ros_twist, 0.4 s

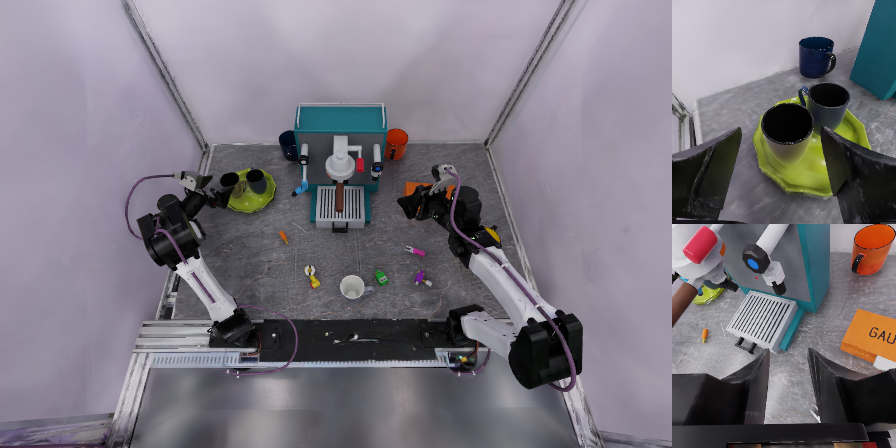R 330 -164 219, 82 51 -26, 45 -86 -26, 41. L 470 429 116, 88 -47 5, -47 -88 -6, 83. Camera -171 29 951, 50 1 -87, 0 -100 -1

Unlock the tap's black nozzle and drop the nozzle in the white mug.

right_twist: {linear: {x: 0.190, y: 0.051, z: -0.112}, angular: {x: 0.01, y: -0.41, z: 1.01}}
right_gripper: {position: 0.041}
left_twist: {linear: {x: -0.003, y: 0.002, z: 0.002}, angular: {x: -0.01, y: -0.01, z: -0.01}}
left_gripper: {position: 0.084}
